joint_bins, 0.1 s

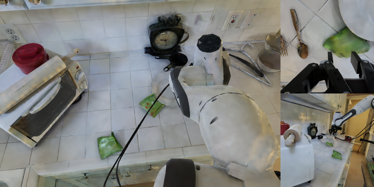R joints -37 15 7 -108 -20 144 39, 600 -378 86, 23 -33 -91, 81 59 -1, 37. Camera 171 33 763, 52 -13 -84, -24 -97 0

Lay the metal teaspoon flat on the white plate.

122 129 127 131 136 120 113 107
